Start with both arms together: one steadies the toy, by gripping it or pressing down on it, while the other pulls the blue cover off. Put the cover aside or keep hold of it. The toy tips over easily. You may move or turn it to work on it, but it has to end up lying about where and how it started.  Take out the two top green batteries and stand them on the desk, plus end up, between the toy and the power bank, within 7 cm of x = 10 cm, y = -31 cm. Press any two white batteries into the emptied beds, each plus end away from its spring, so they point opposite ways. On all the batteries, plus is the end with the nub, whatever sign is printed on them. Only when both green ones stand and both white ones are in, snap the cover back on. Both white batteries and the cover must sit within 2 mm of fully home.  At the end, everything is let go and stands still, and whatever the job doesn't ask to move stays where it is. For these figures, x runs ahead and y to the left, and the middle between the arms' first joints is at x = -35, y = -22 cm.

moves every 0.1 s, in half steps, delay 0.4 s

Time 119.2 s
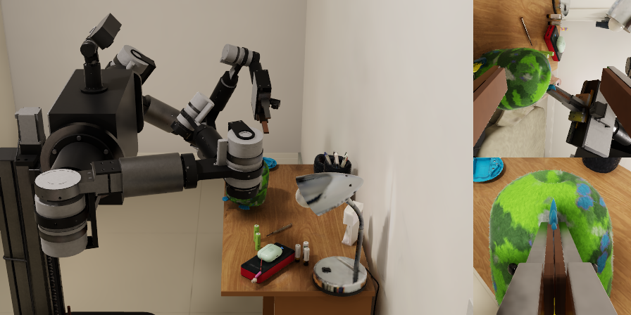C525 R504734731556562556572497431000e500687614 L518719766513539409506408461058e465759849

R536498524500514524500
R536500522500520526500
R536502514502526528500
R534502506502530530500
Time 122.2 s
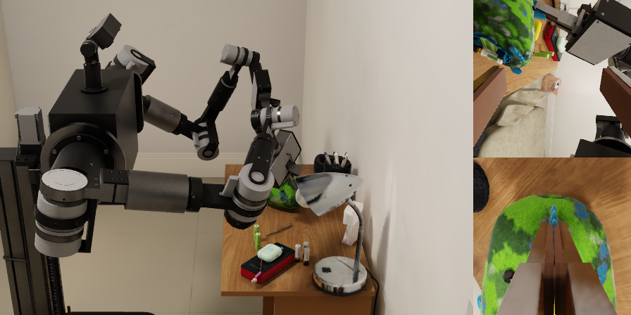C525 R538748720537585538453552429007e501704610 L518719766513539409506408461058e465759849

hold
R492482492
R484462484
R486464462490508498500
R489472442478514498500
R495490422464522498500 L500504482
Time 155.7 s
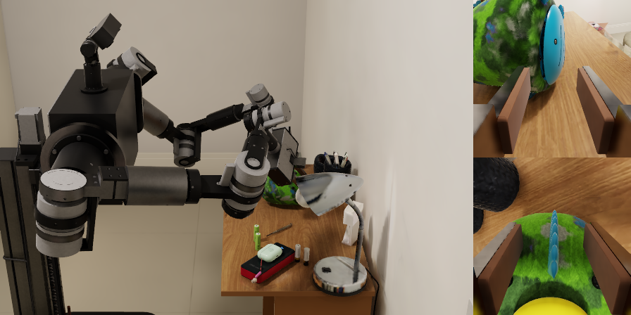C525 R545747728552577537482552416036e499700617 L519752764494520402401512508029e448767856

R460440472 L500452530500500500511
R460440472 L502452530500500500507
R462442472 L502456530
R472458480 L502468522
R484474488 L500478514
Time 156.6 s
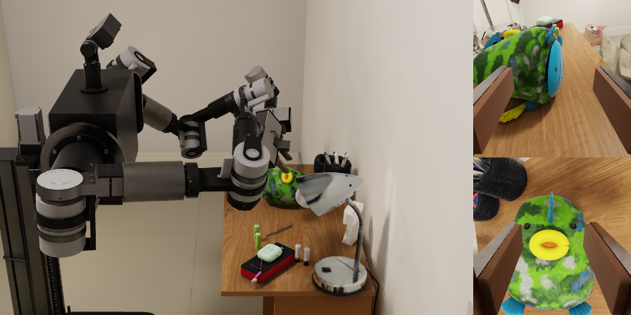C525 R532730719552577537482552416036e502691610 L519738774494520402401511509049e451761861

hold
hold
hold
hold
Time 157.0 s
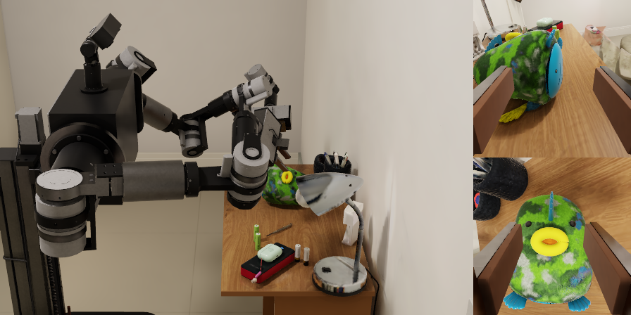C525 R532728718552577537482552416036e502690610 L519737774494520402401511509049e451760862

hold
hold
hold
hold
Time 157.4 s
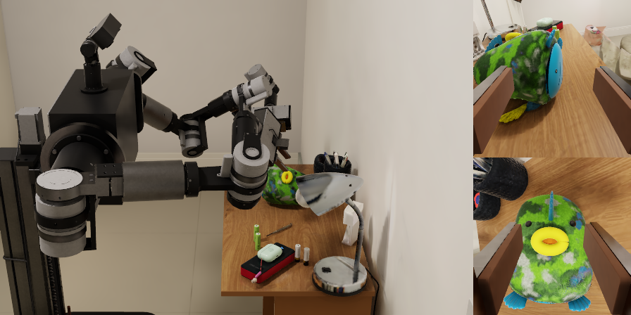C525 R532728718552577537482552416036e502690610 L519737774494520402401511509049e451760862

hold
hold
hold
hold
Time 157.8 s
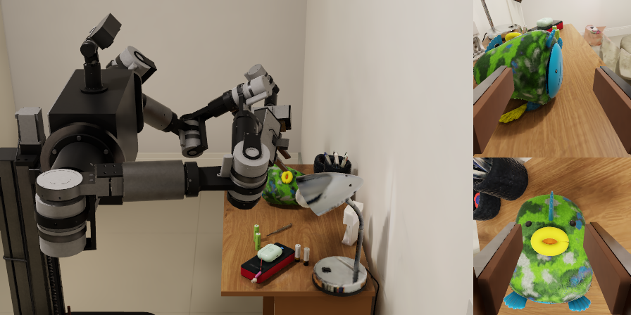C525 R532728718552577537482552417036e502690610 L519737774494520402401511509049e451760862

done
